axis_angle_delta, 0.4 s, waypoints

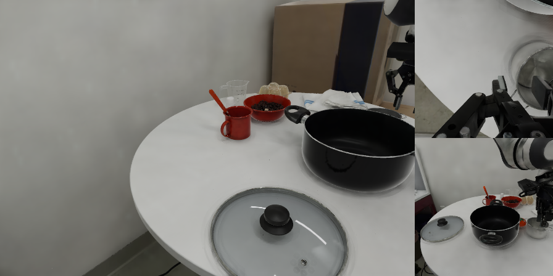R 555 -350 105, -1 2 -100, 92 38 0, 34. Camera 141 382 418, 82 -31 -49, -39 -92 -7

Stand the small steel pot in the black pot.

position: 1.0 -0.6 -1.4; rotation: -0.79 -0.56 -0.26 1.2
